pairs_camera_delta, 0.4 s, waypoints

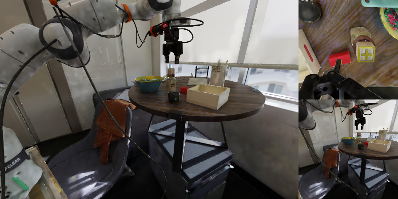R 122 -195 624, 7 92 39, -40 -33 86, 89. Camera 218, -5 -93 -37

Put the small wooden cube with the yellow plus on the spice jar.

position x=+1 y=+0 z=-2 rotation rx=+0.4 ry=-0.1 rz=+0.0 grip=-1
